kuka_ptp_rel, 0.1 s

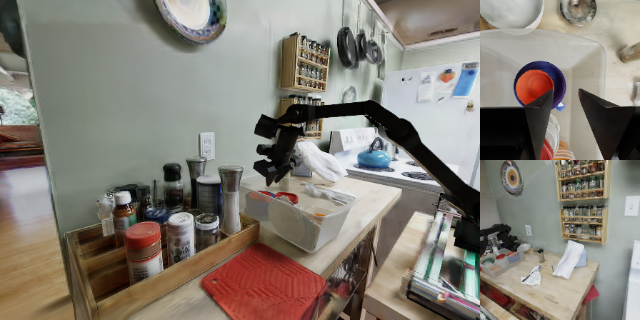R joints 30 137 132 -68 12 27, 474 237 104, 34 -4 -94, 2 -100 5, 40. Camera 41 760 317, 74 -64 -20, -65 -76 1

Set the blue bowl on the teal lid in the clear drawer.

PTP_REL {A1 0.14, A2 -0.40, A3 0.49, A4 -0.50, A5 0.00, A6 0.05}
GRIP(39.6)
